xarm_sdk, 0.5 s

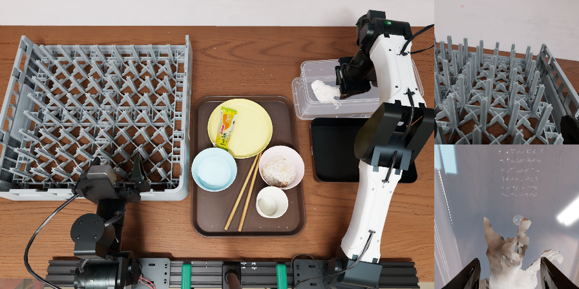R 502 -328 40, 3 0 -100, -100 -6 -3, 43. L 245 259 165, 99 3 -12, 5 -99 11, 92. Camera 63 33 793, 33 0 -94, 1 -100 0
right.set_servo_cartesian([502.3, -327.8, 40.0, -178.5, -0.2, -86.3])
right.set_gripper_position(399)
left.set_servo_cartesian([244.6, 258.9, 164.6, 139.3, -80.6, 42.9])
left.set_gripper_position(850)

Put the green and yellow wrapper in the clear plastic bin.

right.set_servo_cartesian([503.6, -315.2, 124.2, -170.9, -2.0, -85.3])
right.set_gripper_position(406)
left.set_servo_cartesian([244.6, 258.9, 164.9, 139.1, -80.6, 43.2])
